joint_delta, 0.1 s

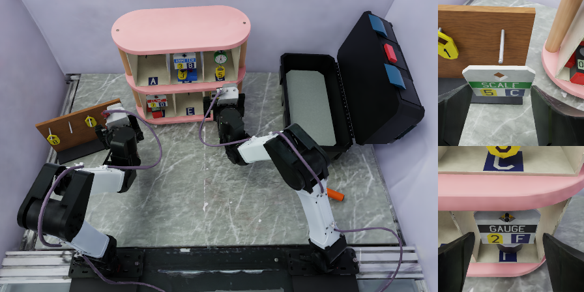R joints 38 126 68 57 33 -1, 510 -23 131, 100 9 0, 9 -100 1, 76. L joints -15 88 27 45 -38 -9, 397 305 122, 90 40 -19, 40 -91 0, 64. Camera -185 13 961, 52 -3 -85, -2 -100 2

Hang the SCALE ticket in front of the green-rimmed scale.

R517468442523513500500 L459466486446441488460
